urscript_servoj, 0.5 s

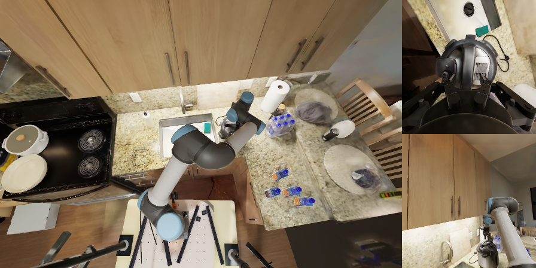R joints -222 -43 68 -115 -90 -114, 659 -415 309, 0 -1 -100, 95 -31 1, 62. Camera 36 -145 1347, 45 0 -89, 0 -100 0
servoj([-3.8761, -0.7567, 1.1856, -2.0048, -1.5709, -1.9903])
rq_move(69)

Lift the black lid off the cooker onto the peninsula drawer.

servoj([-3.8746, -0.7402, 1.1917, -2.0186, -1.5710, -1.9809])
